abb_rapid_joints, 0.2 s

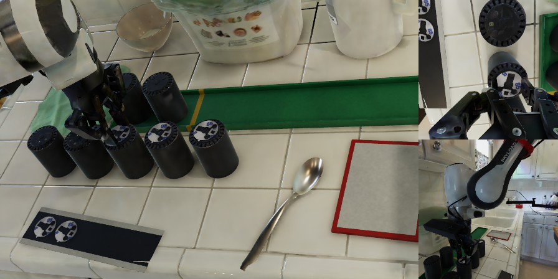R joints 33 36 -3 -108 5 144 124, 547 316 97, 0 0 -100, 99 -13 0, 38. Camera 0 -202 708, 60 39 -70, 24 -92 -31
MoveAbsJ [33.2,35.6,-3.0,-108.1,4.6,144.1,124.1], vmax, fine, tool0;
g_MoveTo 38.1;

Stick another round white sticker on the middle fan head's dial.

MoveAbsJ [33.3,35.8,-3.0,-108.2,4.6,144.4,124.2], vmax, fine, tool0;
g_MoveTo 55.3;
